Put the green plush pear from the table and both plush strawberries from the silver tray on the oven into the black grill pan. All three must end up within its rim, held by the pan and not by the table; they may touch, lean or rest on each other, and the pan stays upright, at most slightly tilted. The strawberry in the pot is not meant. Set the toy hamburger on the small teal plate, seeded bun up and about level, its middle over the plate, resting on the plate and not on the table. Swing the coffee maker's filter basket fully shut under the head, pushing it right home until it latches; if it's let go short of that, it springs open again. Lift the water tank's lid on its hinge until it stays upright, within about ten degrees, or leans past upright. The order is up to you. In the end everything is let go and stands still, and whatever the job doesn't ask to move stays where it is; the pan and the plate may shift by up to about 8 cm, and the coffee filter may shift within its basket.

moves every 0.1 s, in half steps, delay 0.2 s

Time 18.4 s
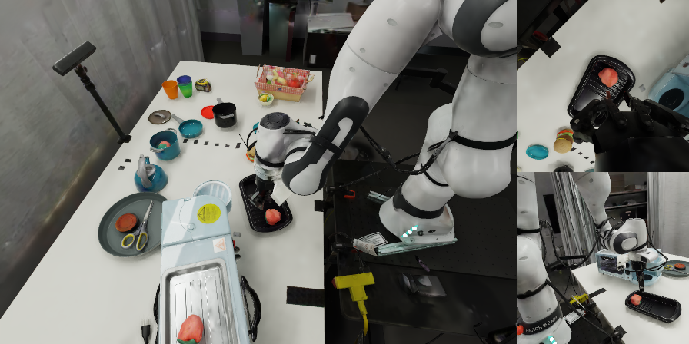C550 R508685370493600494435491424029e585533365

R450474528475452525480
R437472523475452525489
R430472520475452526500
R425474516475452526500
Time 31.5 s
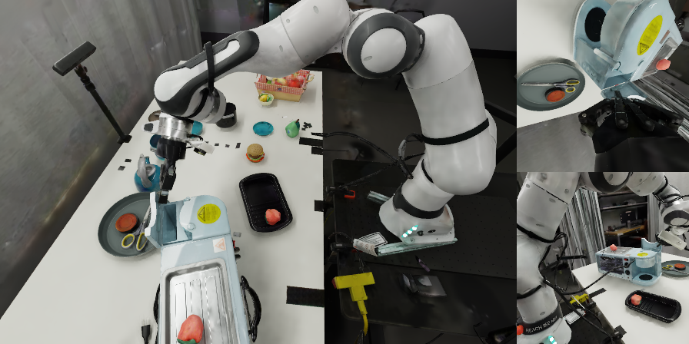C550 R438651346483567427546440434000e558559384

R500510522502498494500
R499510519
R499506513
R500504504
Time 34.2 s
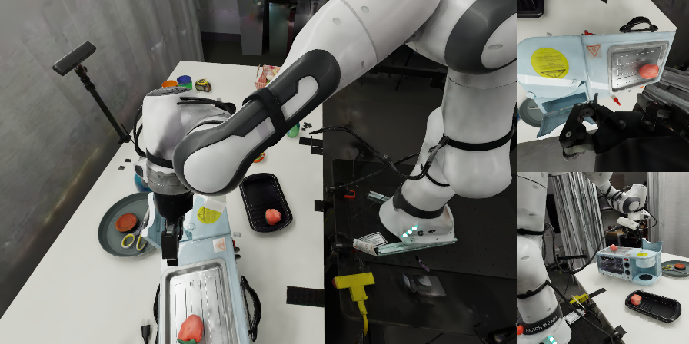C550 R460642305490593465513467407088e575539357

R532494424524518492500
R532494424523518490500
R530496424524518488500
R516500448516512491500
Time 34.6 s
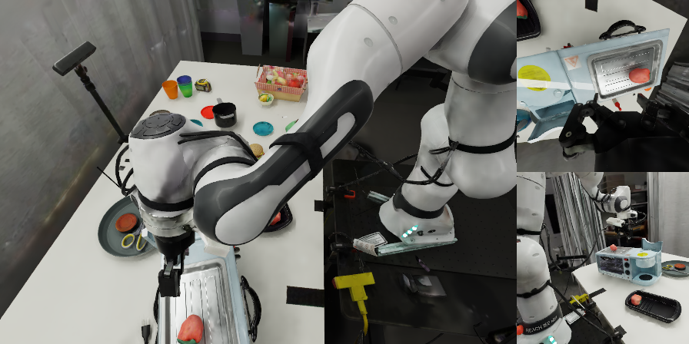C550 R466641292491597479504480402088e576539350

R511504451516512491500
R509508456514510491500
R509510456514510491500
R506510462509506493500
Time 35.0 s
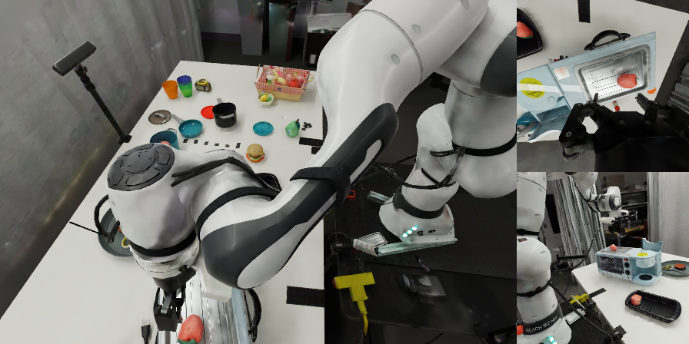C550 R469640284494599488497488401088e575540346

R505508465509506495500
R505508472507506494500
R504506474507504494500
R506506474507504494500
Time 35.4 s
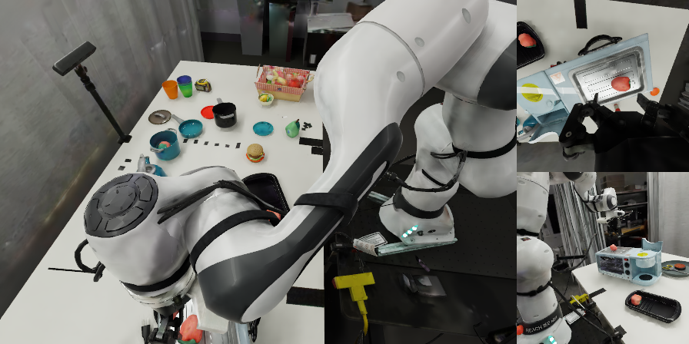C550 R471641279496600494492494400088e573543342

R505506476506502496500
R505508476506502496500
R504508478506502496500
R505506481504502495500
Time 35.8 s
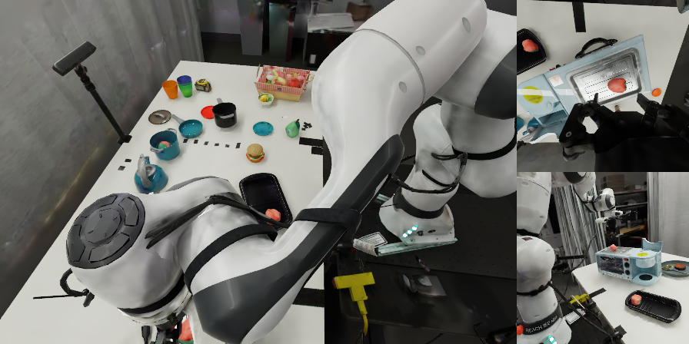C550 R471641275498600498490498401088e571545340

R504506484
R502506490
R502506494
R503506497
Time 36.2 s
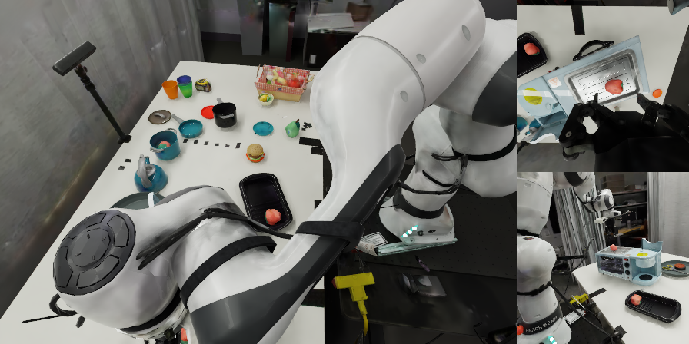C550 R472641273499600500488500401088e570546338

R503506497
R504506495
R504506495
R503504497
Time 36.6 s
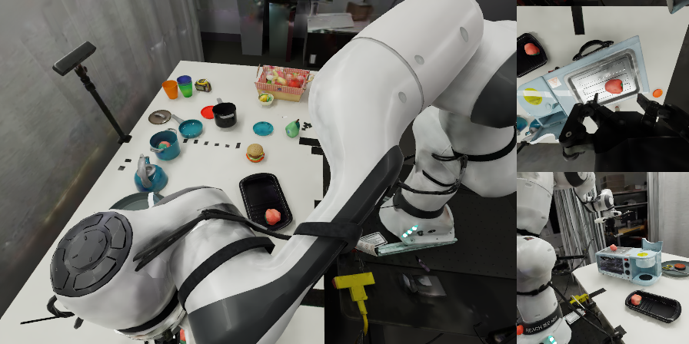C550 R472641273500600500488500401088e570546338

hold
hold
hold
hold
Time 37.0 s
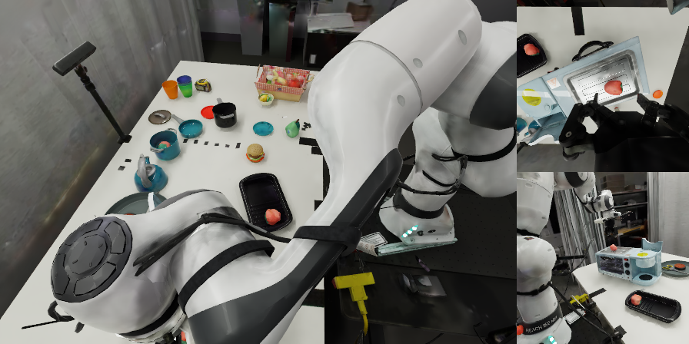C550 R472642273500600500488500401088e569547337

R499518502
R499538502
R497554501
R496562500
R494550500
R496544500
R496538500498498506500
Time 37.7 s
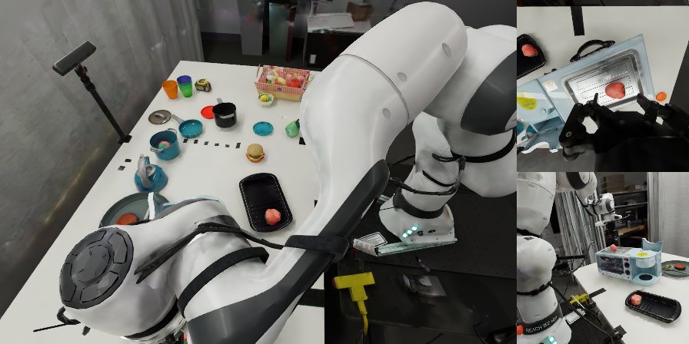C550 R472648273503600501488501401088e568549337

R497534501500498506500
R497530501500498506500
R499522502
R500520500
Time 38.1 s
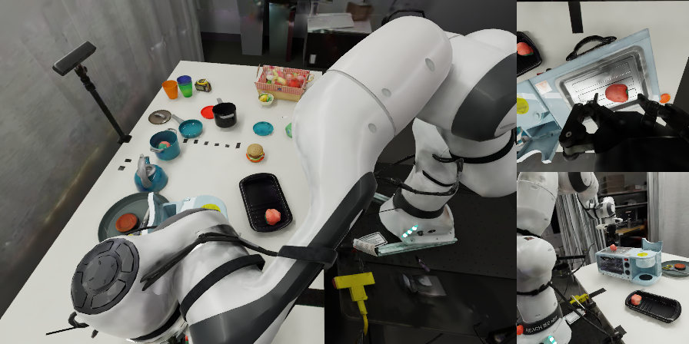C550 R472654273503600501489501401088e566551336

R499520502
R499522502
R499518502
R500518500
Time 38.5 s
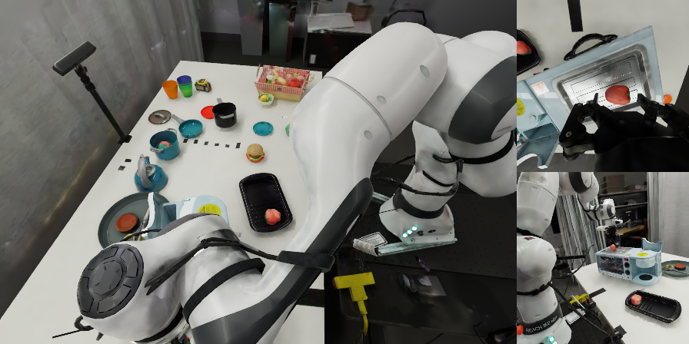C550 R472656273502600501489501401088e565552336

R500516500
R500512500
R500508500
R499506502498500506460
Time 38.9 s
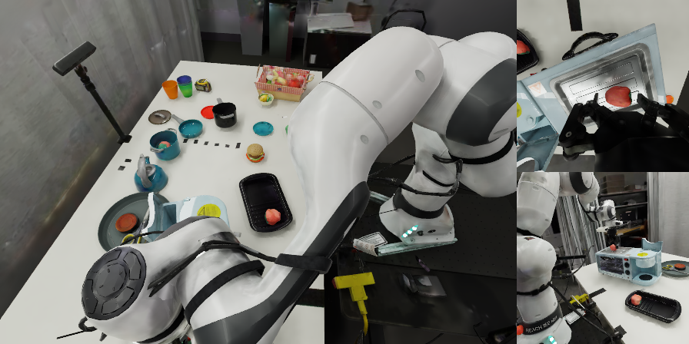C550 R472658273502600501489501401088e565552336

R499506502498500506460
R501504503499500504460
R505500504499500502460
R505496504499500502460
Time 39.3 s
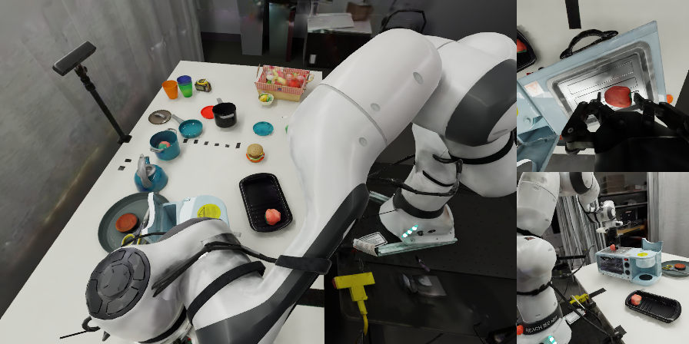C550 R471659273501600500489500401067e565552336

R505492504500502500460
R505492504500502500460
R503494503500502500460
R502498501500500500460
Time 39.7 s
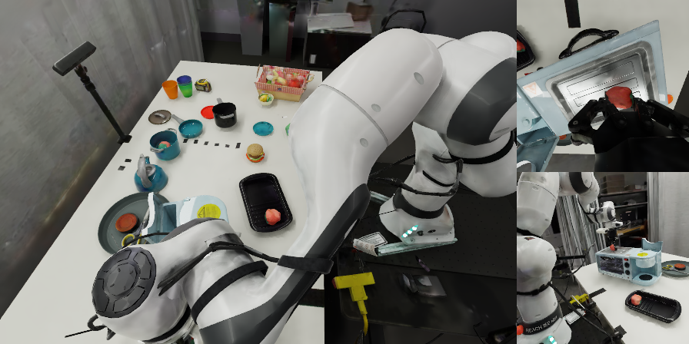C550 R471659273500600500489500401047e565551336

R500500500500500500460
hold
hold
hold
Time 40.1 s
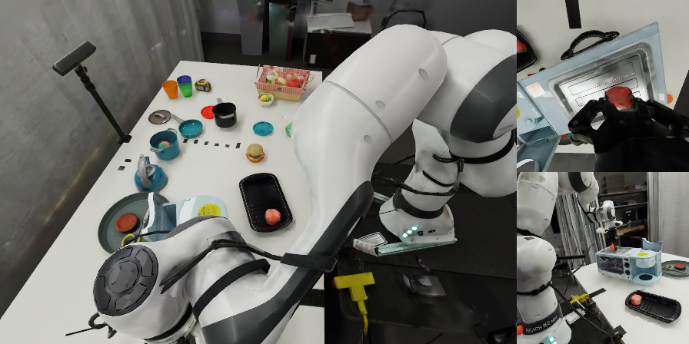C550 R472658273500600500489500401047e566550336

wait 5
R500470504
R503438510
R514426531500504500490
R528426554501508498490
R545448576500510496490
R557470589500512494490
R566484595498514493490
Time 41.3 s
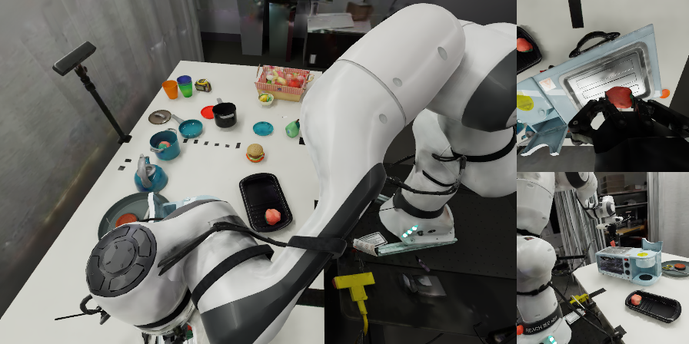C550 R471649278497600500486500401047e570546339

R565490592498514495490
R564490590497512497490
R562490589494512498490
R559490585494512498490
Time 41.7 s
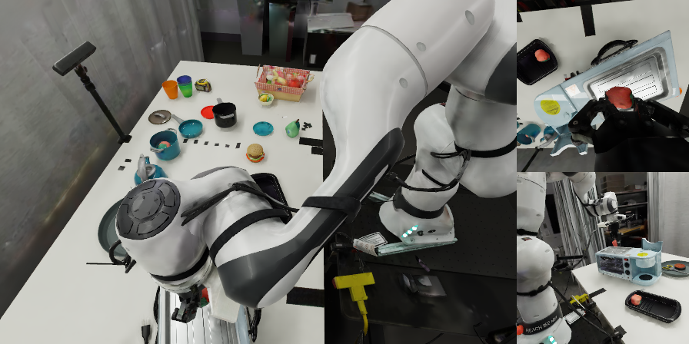C550 R477648291499600502480502402047e576540344

R556490587494510498490
R554490586494508498490
R552490585494508500490
R548490586494508500490
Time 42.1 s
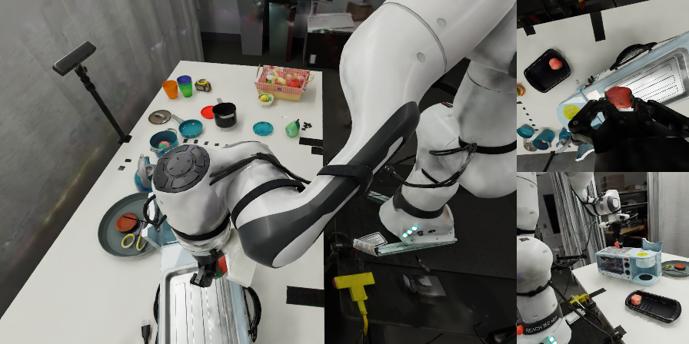C550 R483647305500600503472503404047e584534348

R546490585494508500490
R544490584494506500490
R542490583494506500490
R541490583493506502490
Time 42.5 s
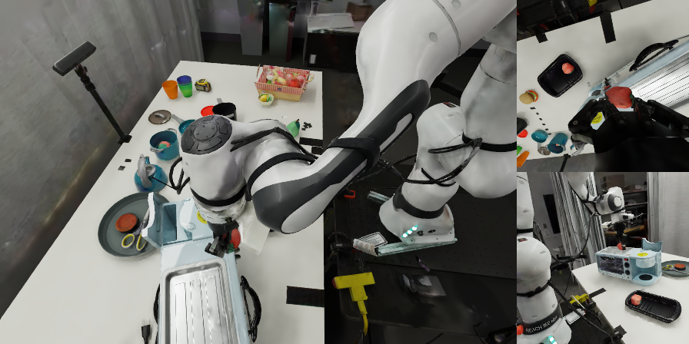C550 R489647319501600503465503406047e592531352

R539492582493506502490
R536492583493506502490
R534490582495508502490
R530494583495508502490
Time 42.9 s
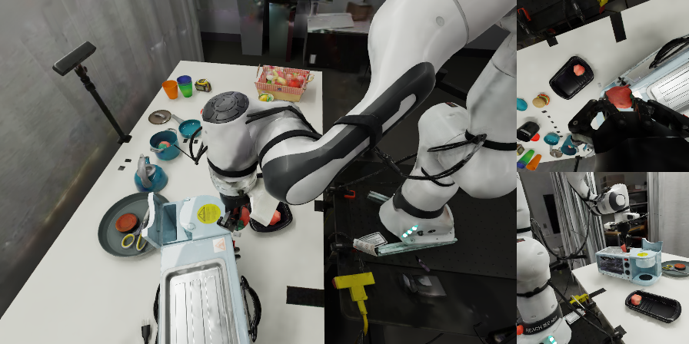C550 R494647335501600503459503409047e599528356

R528498582495508502490
R524512580493506502490
R521522577493506502490
R519536572493506502490
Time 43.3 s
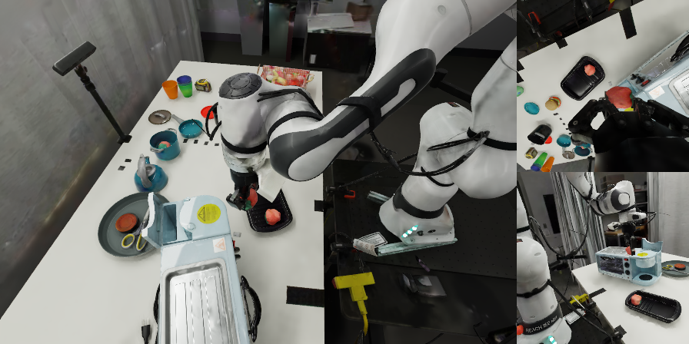C550 R498648348500600503453503412047e603527358

R514544568496508500490
R511552565496508500490
R507556563496506500490
R503562563496506500490
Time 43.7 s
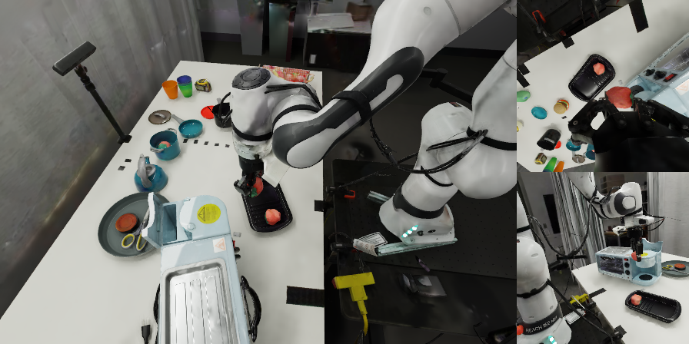C550 R501653361500600502448502415047e603527360

R500566565496506500490
R498570564496506500490
R497572563496508500490
R495574562496508500490
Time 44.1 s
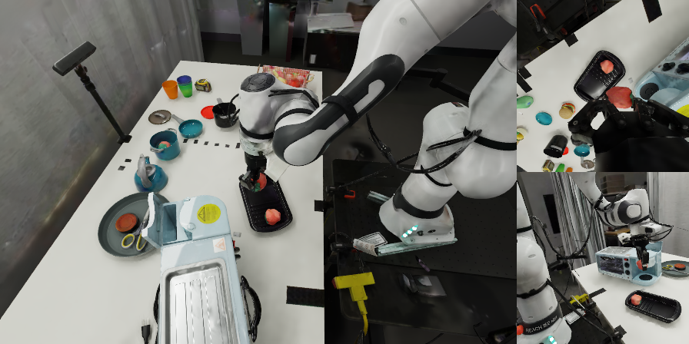C550 R503662371500600502443502418047e600528362

R493574562496508500490
R491574561496508500490
R491576561496508500490
R490576563497508501490
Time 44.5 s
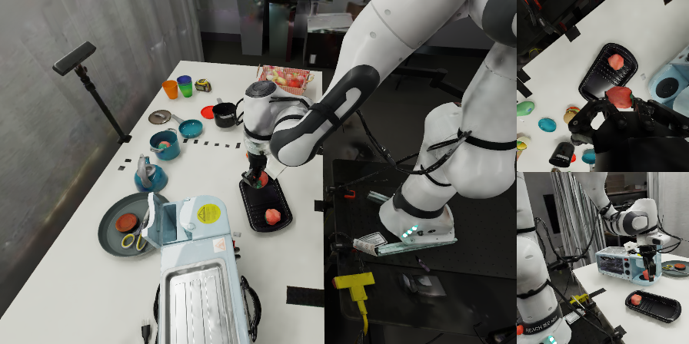C550 R505672381500600502438502422047e592530364

R488576564497506501490
R486580563497508501490
R484580558496508500490
R479562541
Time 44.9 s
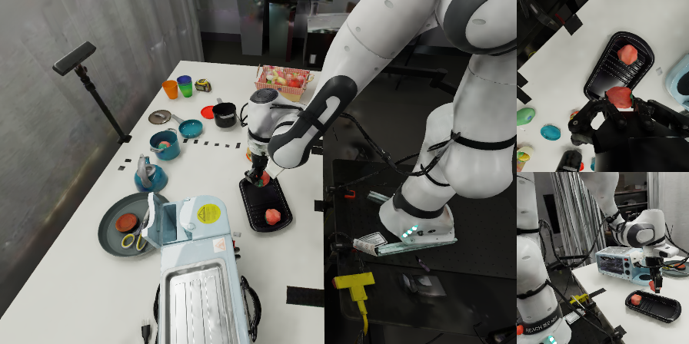C550 R507683390500600501433501426047e584534367

R477560530
R477556521
R476544512
R477544508
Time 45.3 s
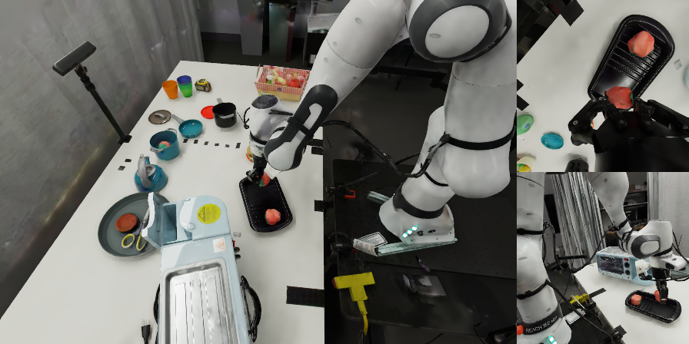C550 R507692397501600501429501429047e577539370

R478540506
R479538505
R479536505
R480528503
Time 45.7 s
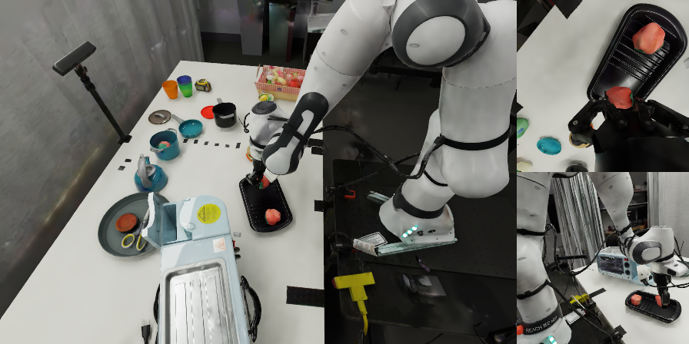C550 R507698398501600501429501429047e572542371

R480526503
R480524501
R480526501
R480524501
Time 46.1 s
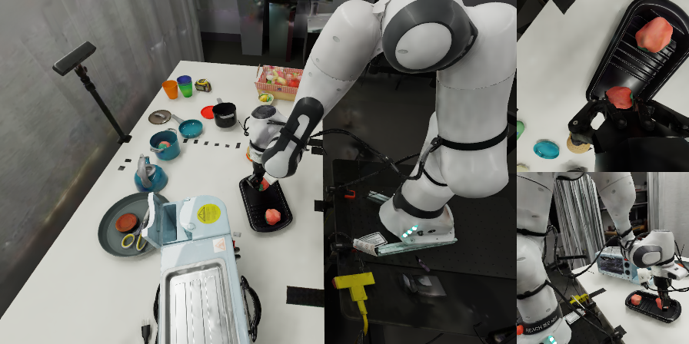C550 R507701398501600501429501429047e569544372

R480522501
R480516501
R480512501
R482510502497496501521
